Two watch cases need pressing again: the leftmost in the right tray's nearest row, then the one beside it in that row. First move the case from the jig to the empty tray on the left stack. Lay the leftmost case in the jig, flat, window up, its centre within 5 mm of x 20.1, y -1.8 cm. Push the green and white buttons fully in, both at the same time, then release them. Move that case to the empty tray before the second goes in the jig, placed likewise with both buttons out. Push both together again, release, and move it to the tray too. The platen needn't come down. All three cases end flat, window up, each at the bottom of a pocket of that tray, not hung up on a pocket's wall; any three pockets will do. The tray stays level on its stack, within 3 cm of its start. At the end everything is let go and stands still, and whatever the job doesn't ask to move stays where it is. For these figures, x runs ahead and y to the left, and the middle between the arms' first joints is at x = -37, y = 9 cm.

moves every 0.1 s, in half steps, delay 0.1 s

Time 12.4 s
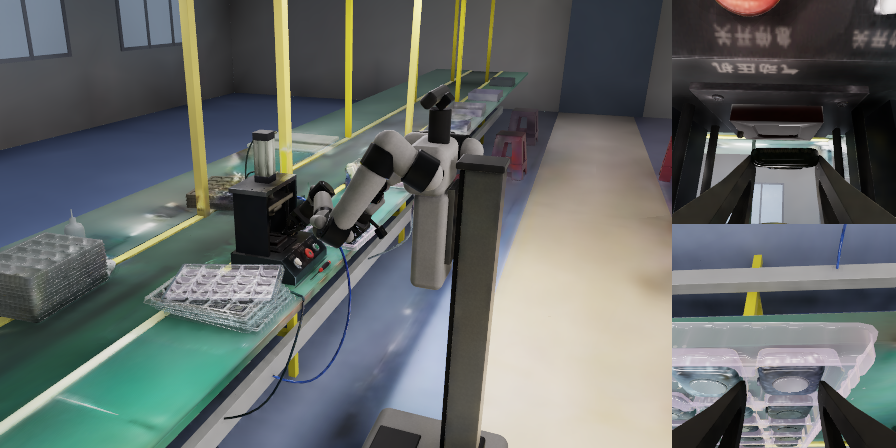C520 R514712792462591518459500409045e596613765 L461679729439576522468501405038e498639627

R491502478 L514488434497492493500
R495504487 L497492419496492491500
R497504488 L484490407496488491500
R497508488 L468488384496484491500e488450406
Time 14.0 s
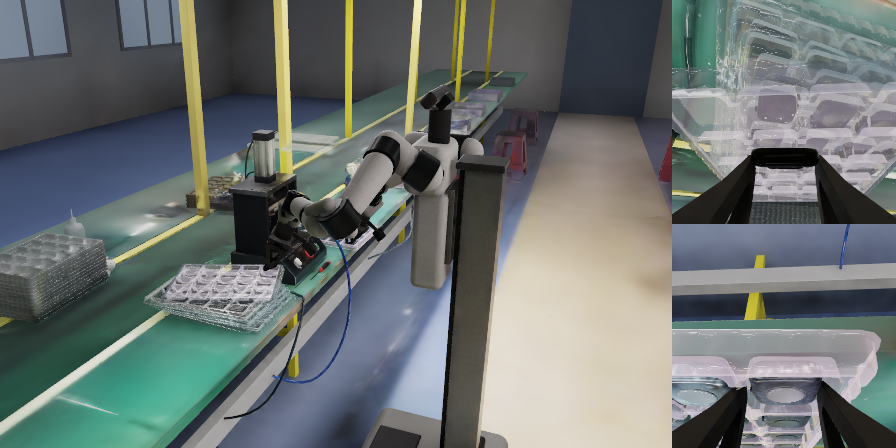C520 R513714792462591518458500409044e595616764 L450682666462592502493499400038e501614582

R501502497 L493508509
R501502497 L493504509
R503502497 L492504507
L494500507
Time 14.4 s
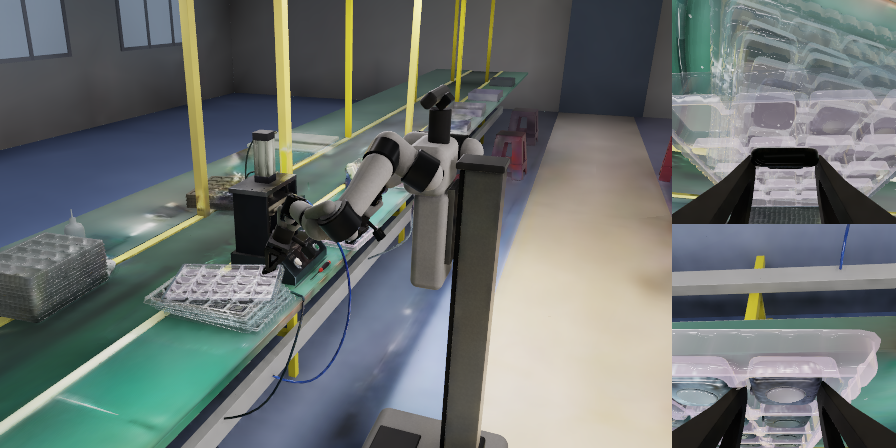C520 R513714792462591518458500409044e595616764 L450684666461592502494499400038e501616583

L495496509
L495494509
L495494509
L494494507
L494494507
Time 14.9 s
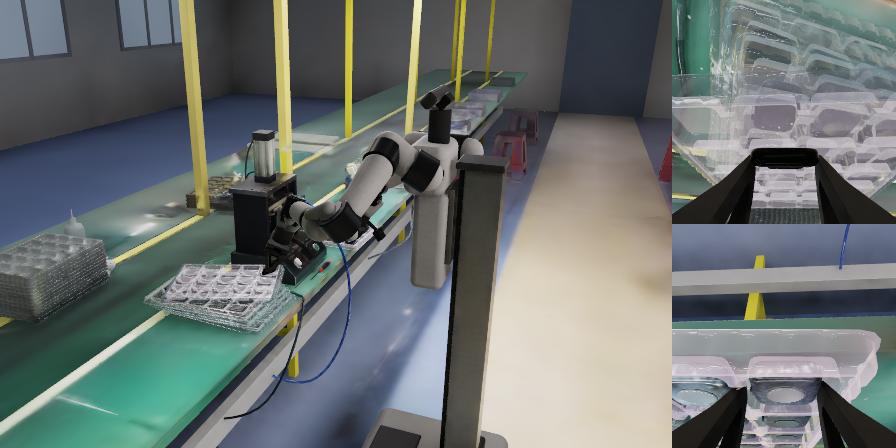C520 R513714792462591518458500409044e595616764 L449685666461592502493499400038e501616583

L495494504
L497496503
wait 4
R497500499500500500495 L500506506500498500500
R496496500500500500495 L502512514501496497500
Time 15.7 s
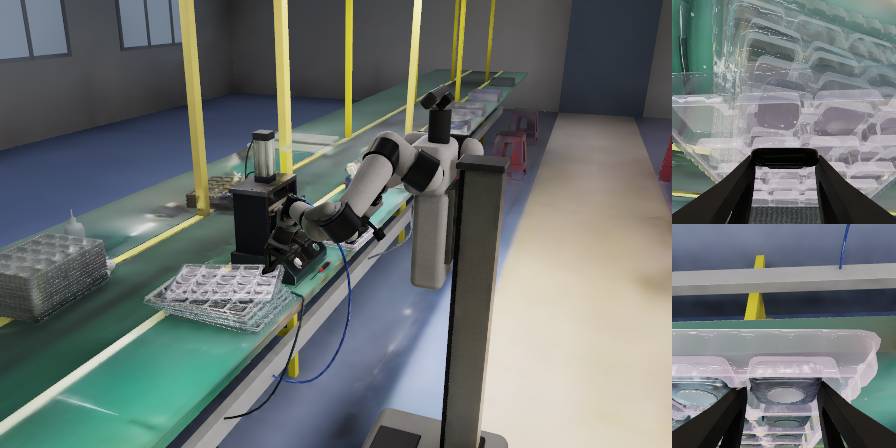C520 R513714792462591518458500409043e595616764 L449685667461592503493500400038e501617584

R496496502500500500490 L504518516501494497500
R497496503500500500490 L505518511499494498500
R497496503501500502492 L505522502
R497496503501500502495 L504526498
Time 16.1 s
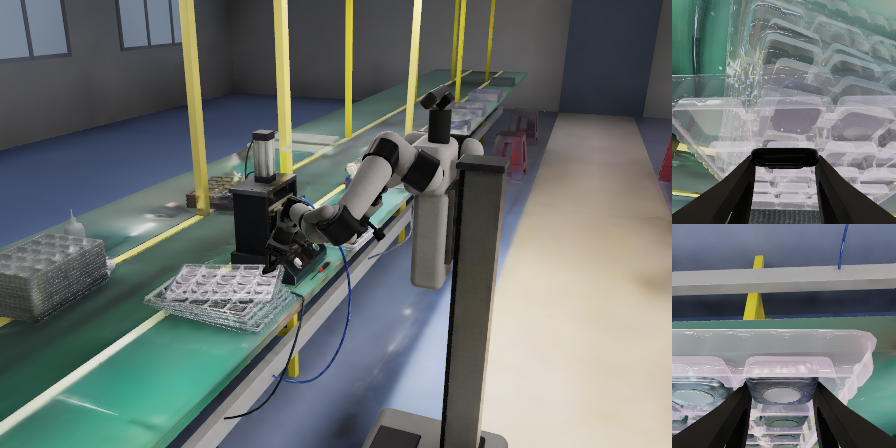C520 R513714791462591518458500409038e595616765 L449687670461592503494501400038e500619586

R497474503500500500495 L503524497
R497454503500500500505 L501522497
R500432496 L501518497
R507424486 L499516498
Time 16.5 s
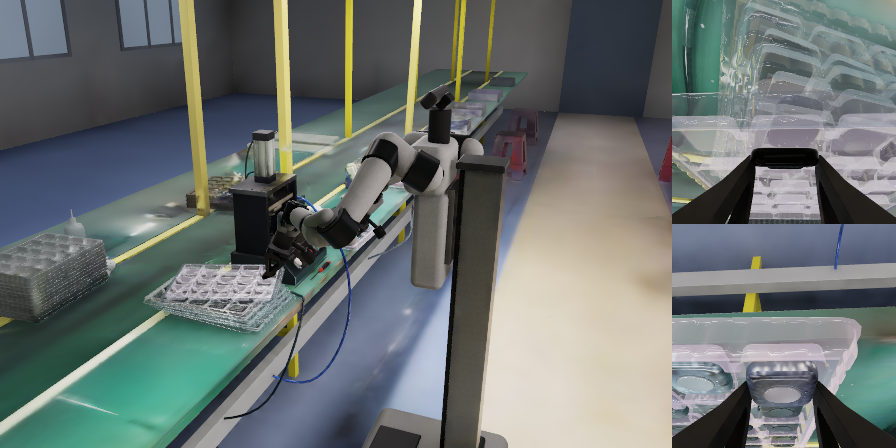C520 R514708789462591515458498409038e596609765 L449691669461592501495499400038e501622587

R493422466507500508500 L496510502
R476416451512500513500 L496508502
R461418419510500515500 L494502500
R450418408511500517500 L491500499
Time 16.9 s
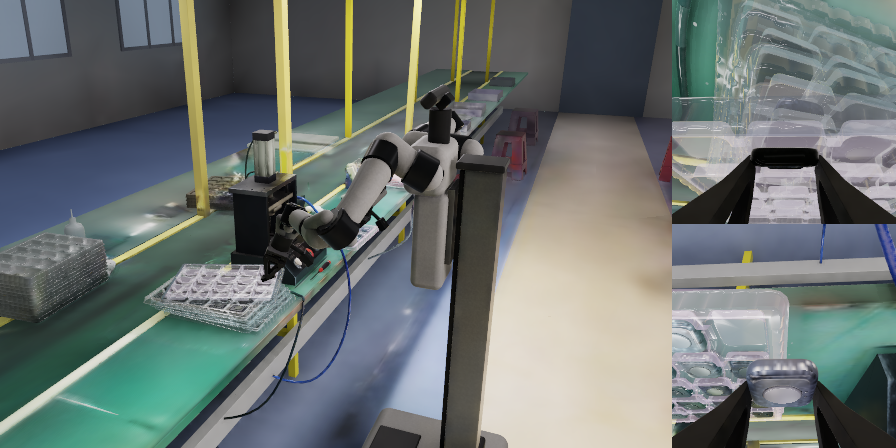C520 R513697777459589517459498409038e596595766 L448692670461592501496499400038e500622588

R442422409512498519500 L491500499
R441430418511500517500 L489500500
R434444428510500515500 L490500497502498499514
R422450430509498516500 L492502497502498499508
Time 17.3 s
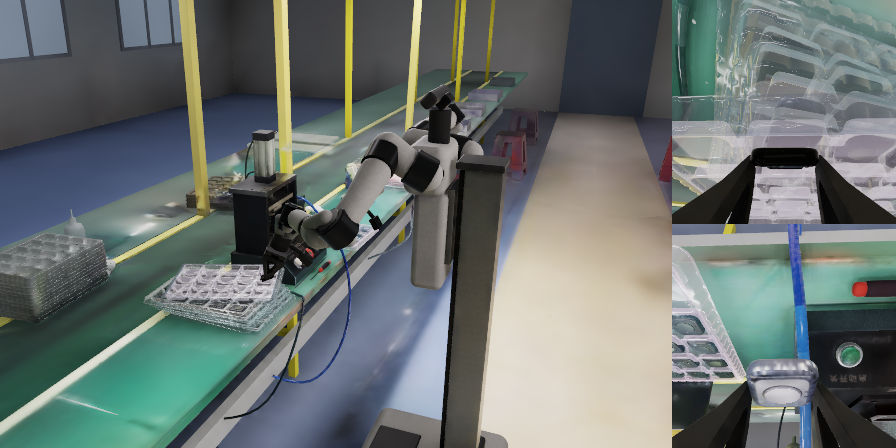C520 R504686758451584522459500409038e596591765 L447692670462592501495499400040e500623588

R405456435508498519500 L495500498
R393460440508498520500
R380462434506498521500e443616488 L499484498
R373462437508500520500e420604479 L501472497
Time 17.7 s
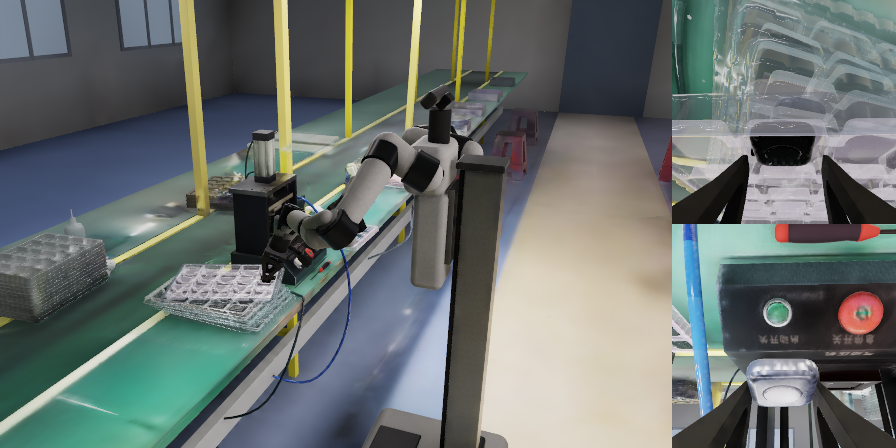C520 R486681741442578524460499408038e591612765 L447692670462593502495500400047e500622588

R376452451511498521500 L507466495
R384446465507500523500 L509464494499498503500
R426476483505500511500 L517468493
R447492502505502507500 L523470493497496503500
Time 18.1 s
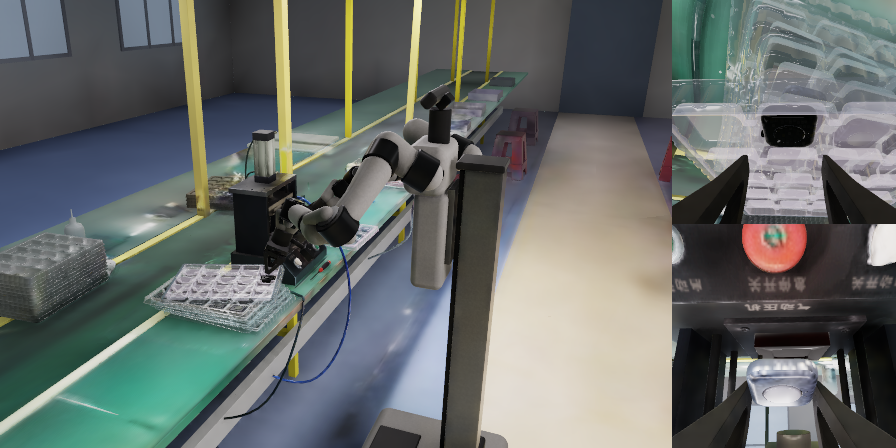C520 R468677732435572525462498407038e579627761 L449687670462592503494501400047e500620587

R456490514504502505500 L515482494
R463492515e472494496 L508496493
R469490515e478490500 L501502493
R472486516502502506500 L501502491
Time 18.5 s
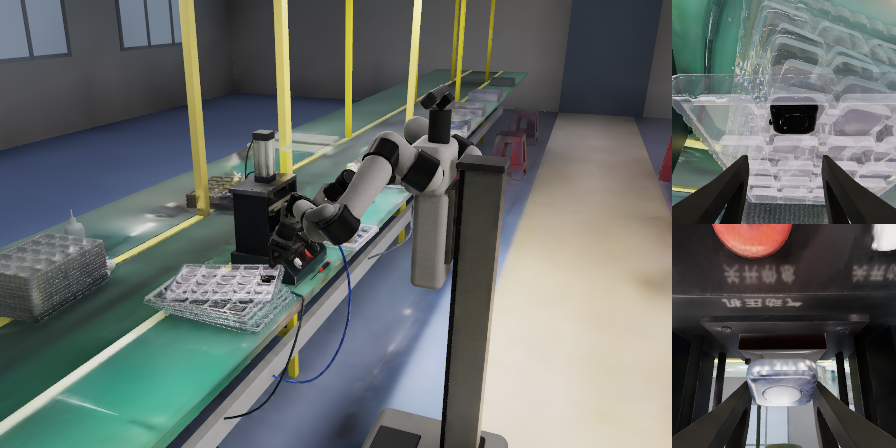C520 R463679733436572526462500407038e574630758 L451683671461592504494502400047e501618585

R474486515502502506500 L501502493
R476488516502502506500 L501502493
R482486514504502505500 L500502496
R486482512504502505500
